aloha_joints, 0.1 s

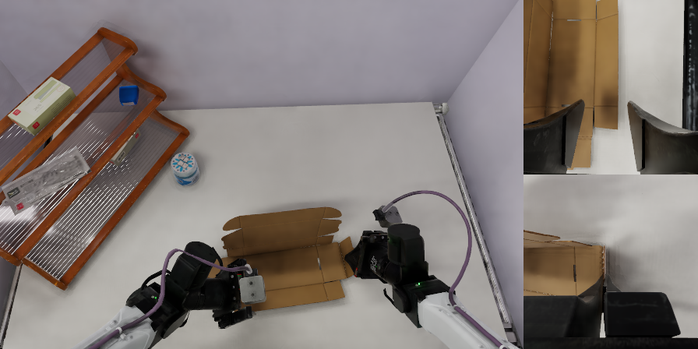R joints 8 79 27 6 -13 17, 297 -214 31, 64 32 -70, 6 -93 -37, 1. L joints -39 82 38 0 37 29, 203 21 80, 6 -83 -55, -100 -9 2, 60. Camera 58 13 918, 46 -3 -89, -4 -100 1
[-0.681, 1.432, 0.658, 0.000, 0.641, 0.511, 0.68, 0.135, 1.381, 0.465, 0.108, -0.234, 0.303, 0.01]

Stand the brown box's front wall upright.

[-0.712, 1.486, 0.663, 0.051, 0.588, 0.480, 0.69, 0.135, 1.381, 0.465, 0.108, -0.234, 0.303, 0.00]
